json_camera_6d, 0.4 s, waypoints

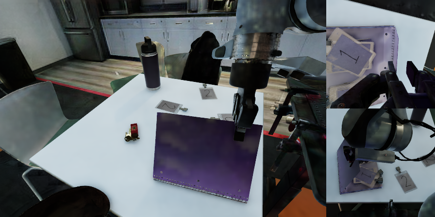R 182 60 383, -2 96 30, -28 28 -92, 23. Camera 467, -7 -79 -61
{"arm": {"position": [0.182, 0.060, 0.383], "rotation": [0.958, 0.099, -0.268, -0.285, 0.279, -0.917], "gripper": 0.023}}

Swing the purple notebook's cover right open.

{"arm": {"position": [0.208, 0.064, 0.328], "rotation": [0.954, 0.170, -0.245, -0.298, 0.505, -0.810], "gripper": 0.024}}
